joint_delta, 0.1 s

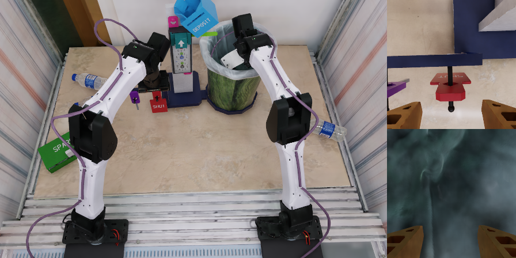R joints 15 135 133 -50 22 -113, 591 -215 192, 65 -22 -73, 70 55 46, 46. L joints -25 124 122 -72 -8 -30, 443 120 174, 30 1 -95, 8 -100 1, 48. Camera -168 -5 967, 49 0 -87, -2 -100 -1

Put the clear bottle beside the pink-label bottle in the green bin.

R494398485507517517501 L533472494482494407501
